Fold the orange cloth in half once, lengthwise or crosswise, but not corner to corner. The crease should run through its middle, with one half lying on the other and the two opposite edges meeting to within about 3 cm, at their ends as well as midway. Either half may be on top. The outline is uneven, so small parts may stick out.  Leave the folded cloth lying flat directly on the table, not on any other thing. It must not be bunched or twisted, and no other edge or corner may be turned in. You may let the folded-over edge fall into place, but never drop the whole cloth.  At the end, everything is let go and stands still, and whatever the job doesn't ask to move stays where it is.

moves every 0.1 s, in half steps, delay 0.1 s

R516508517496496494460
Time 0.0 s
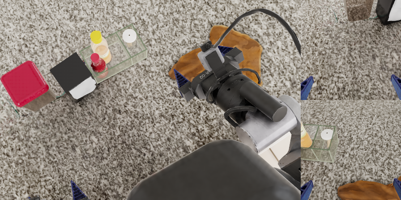C579 R523749323451556566580500560104e593708225 L440755244471560575593501536103e486689136

R534516536491492487460
R546522553489490481460e558494602
R547524555489488481468e558486607
R543522549491488482481
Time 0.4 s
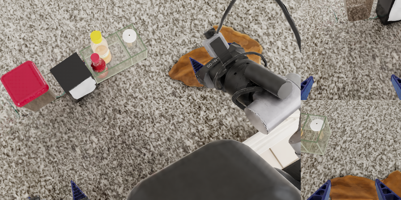C579 R530753331452567557575497566046e600707238 L440755244471560575593501536103e486689136

R544522547489488481493
R546526548485486480500
R538520542490490484500
R536524541489490481500
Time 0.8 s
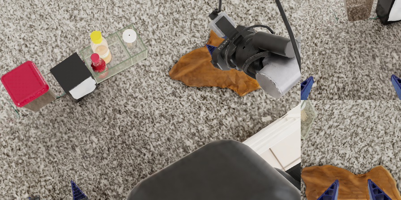C579 R539758339457577547568493573039e606703256 L440755244471560575593501536103e486689136

R540532541484486477500
R530518534490490484500
R527524528489490486500
R531534532483486479500
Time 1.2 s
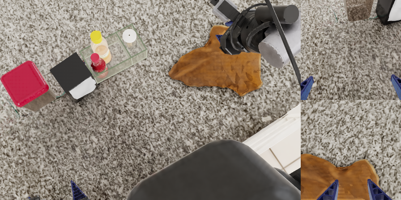C579 R545763345463586536560493580039e605699270 L440755244471560575593501536103e486689136

R537536539481484474500
R532536535481484474500
R528538529481484474500
R522536524482484476500
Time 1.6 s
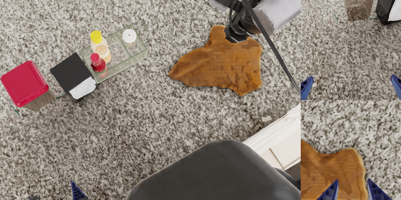C579 R552771352477595520548493587039e599695283 L440755244471560575593501536103e486689136

R512522512489492486500
R508520506491494487500
R509526504488490483500
R507522508487490485500
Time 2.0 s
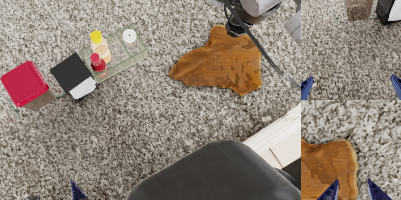C579 R554776355487599511541495591039e590693291 L440755244471560575593501536103e486689136

R506514507493494492500
R503512504494496493500
R502514501494494490500
R500512500494494490500
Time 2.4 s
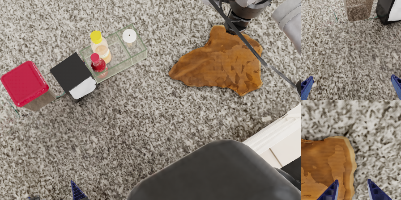C579 R555779356493600505536498593039e583691296 L440755244471560575593501536103e486689136

R502512501495494491500
R503512499494494493500
R502512501494496493500
R503508504496498494500
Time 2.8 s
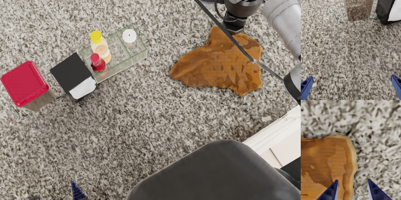C579 R556782355499600501532500595039e577690298 L440755244471560575593501536103e486689136

hold
hold
hold
hold
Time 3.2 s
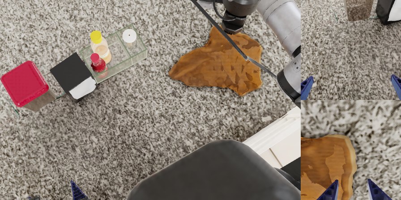C579 R556782356500600500532500595039e574689299 L440755244471560575593501536103e486689136

R498504499
R498510499
R499512497
R501510498
R500510500
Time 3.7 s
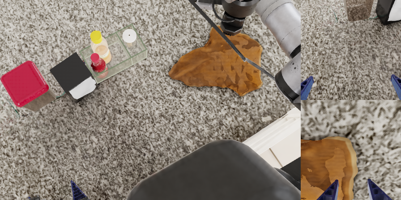C579 R556784355500600500532500595039e573690299 L440755244471560575593501536103e486689136

R500510500
R501512498
R501512498
R501510498500498500500
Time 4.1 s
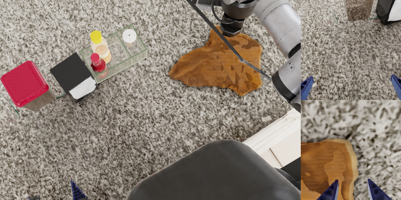C579 R556786355500600500532500595039e572690299 L440755244471560575593501536103e486689136

R500510500
R500512500
R500512500
R500500500
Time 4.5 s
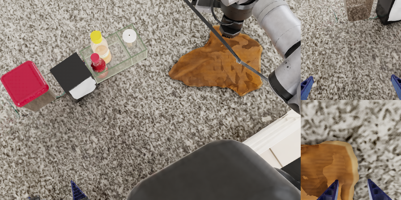C579 R555788355500600500531500595039e571690300 L440755244471560575593501536103e486689136

R500500500
hold
hold
R501502498500500500462
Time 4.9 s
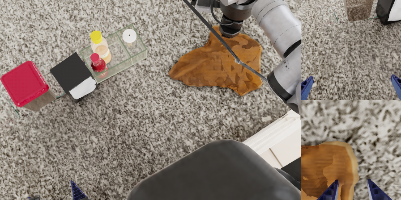C579 R555788355500600500531500595039e570690300 L440755244471560575593501536103e486689136

R501502498500500500462
R502500501500500500476
R502502496498500499491
R501502498498500499492
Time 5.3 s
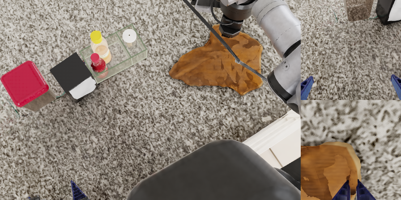C579 R555788356500600500531500595010e570690300 L440755244471560575593501536103e486689136

R501500498500500500492
hold
hold
hold
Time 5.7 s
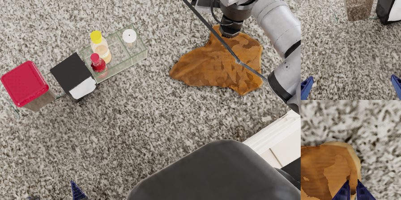C579 R555788356500600501531500595010e570690299 L440755244471560575593501536103e486689136

hold
hold
R500474496
R497446492
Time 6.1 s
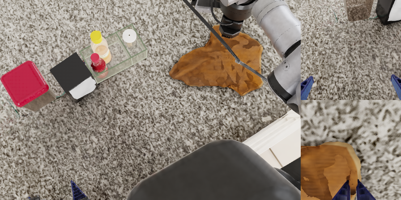C579 R556787354500600499531501595010e573690299 L440755244471560575593501536103e486689136

R492420485
R486406473
R485408457
R481414447
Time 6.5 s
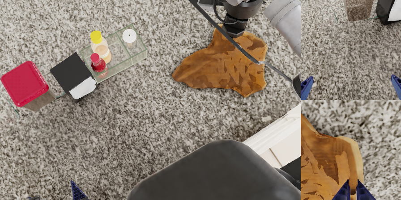C579 R554770348501600499532501595010e585690296 L440755244471560575593501536103e486689136

R482438440
R481456442
R485470451e537478497
R485484451e538474500
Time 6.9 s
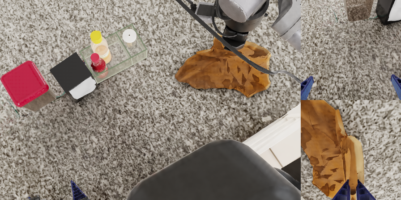C579 R551760335500600499532501595010e593690292 L440755244471560575593501536103e486689136

R488498441
R485504451
R489512457e518490495
R484520448507500499492e521490492
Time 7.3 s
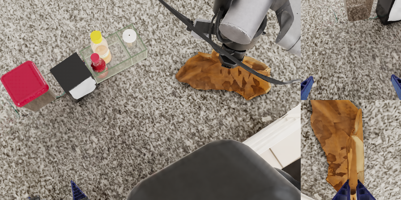C579 R549761326500600500532500595010e598689290 L440755244471560575593501536103e486689136

R487532439515498496492
R483536441521496497492
R484536446526496497492
R483534452531496495492e498524477
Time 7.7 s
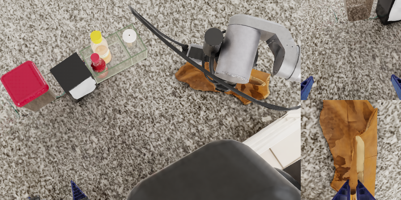C579 R547768315504599516532483593010e601691286 L440755244471560575593501536103e486689136

R487520467519498498492e498508495
R487516472519496498492
R490514484529498496492
R490516469515496496492
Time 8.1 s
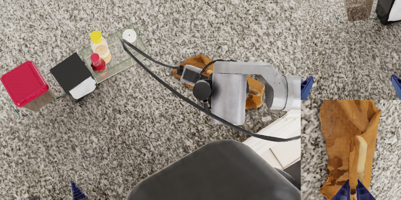C579 R546772310508594534531465589010e599695282 L440755244471560575593501536103e486689136

R494512480517498497492
R494510489521500497492
R493514477517498497492e482520487
R497508488512500497492
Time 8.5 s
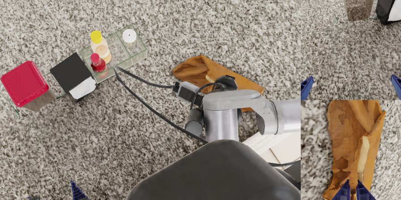C579 R545774307510588546529453583010e596700278 L440755244471560575593501536103e486689136

R495506491511498496492
R494506495514498498492
R494508490514500498492
R496508489514500498492
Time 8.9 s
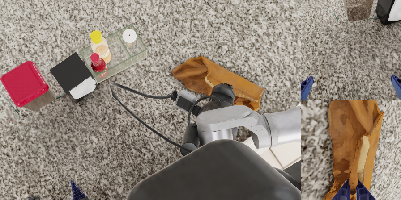C579 R544775305512583554528445578010e594703276 L440755244471560575593501536103e486689136

R498506490512500497492
R499504493505498498492
Re501506489
Re502504490
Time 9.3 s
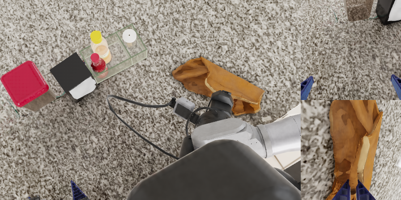C579 R545776304513580559526440576010e592705274 L440755244471560575593501536103e486689136

hold
R496498500
R495498502
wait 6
R500500496500500500526
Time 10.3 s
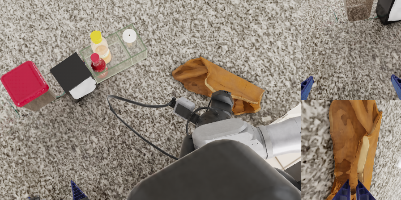C579 R544776304513580559527440576010e592706273 L440755244471560575593501536103e486689136

R498500490500500500526
R498500481500500500519
R499498478
R500488482494500504536e515504478
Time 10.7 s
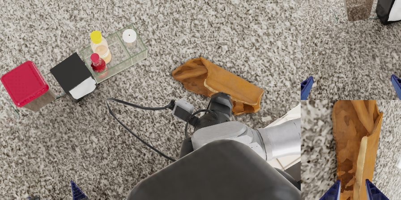C579 R543776302512580559527440575034e593706272 L440755244471560575593501536103e486689136

R499476488489502510536e531494481
R502460496481502517523
R504450502477500520505
R507440514479502521500
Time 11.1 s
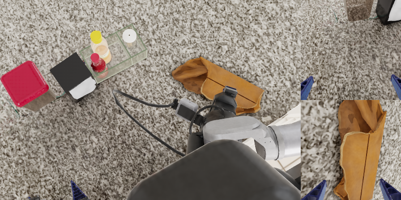C579 R543769300504588548532454582070e600701272 L440755244471560575593501536103e486689136

R508438517476502522500
R512432530478500523500
R515428538479500521500
R519426549480502519500
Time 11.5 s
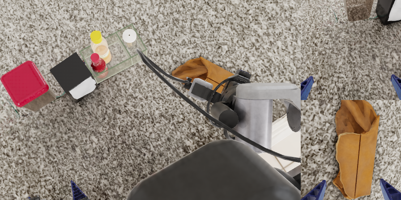C579 R545756304489595530538476589070e612687277 L440755244471560575593501536103e486689136

R522424557482502520500
R518454542490502511500
R512486521
R504502497
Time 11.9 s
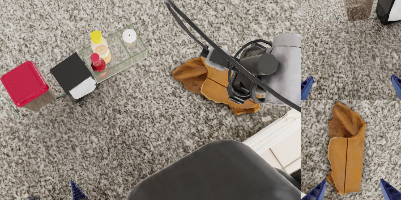C579 R548746311481595523540486591070e620673280 L440755244471560575593501536103e486689136

hold
hold
hold
hold
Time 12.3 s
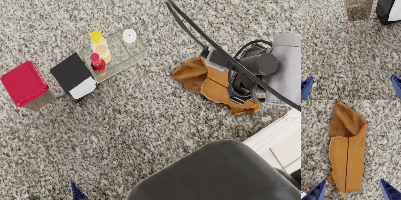C579 R548746311481596522540487591070e620673280 L440755244471560575593501536103e486689136

hold
hold
hold
hold
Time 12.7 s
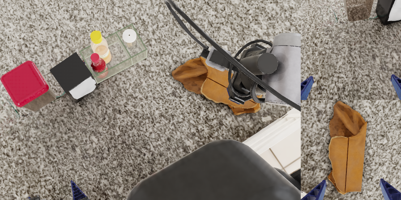C579 R548746311481596522540487591070e620673280 L440755244471560575593501536103e486689136

hold
hold
hold
hold
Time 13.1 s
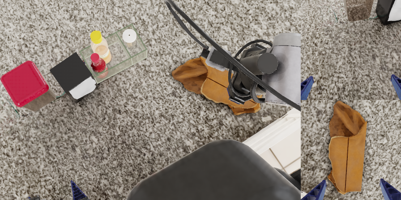C579 R548746311481596522540487591070e620673280 L440755244471560575593501536103e486689136

done
